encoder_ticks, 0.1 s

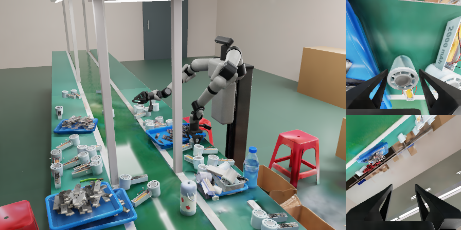R joints 3 76 -21 -125 -91 27 -9, 519 -273 219, 99 13 -9, -5 83 56, 54. L joints -77 47 -114 -106 -46 -14 -39, 257 159 43, -1 1 -100, -6 100 1, 72. Camera 952 1704 839, -32 -88 -34, -94 34 0
2082,2909,1806,622,1018,2353,1951,54,1177,2580,750,840,1525,1892,1606,72

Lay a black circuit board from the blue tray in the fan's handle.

2082,2909,1806,622,1018,2353,1951,55,1148,2599,751,818,1537,1874,1600,74
